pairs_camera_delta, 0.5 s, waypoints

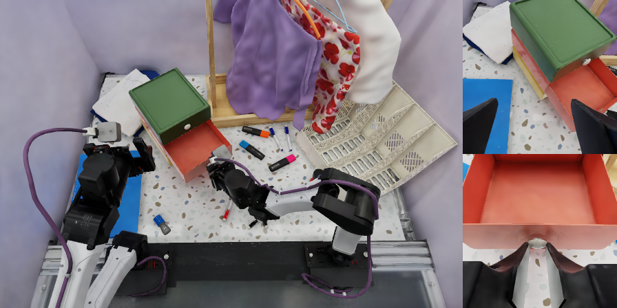R -65 37 948, -58 -59 57, 81 -52 27, 22. L -261 -12 782, -3 -71 71, 99 -11 -8, 87. Camera 973, 1 -48 -88

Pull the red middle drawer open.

R: position x=+6 y=+7 z=-7 rotation rx=-0.1 ry=+0.3 rz=+0.2 grip=-22 | L: position x=+0 y=+0 z=+0
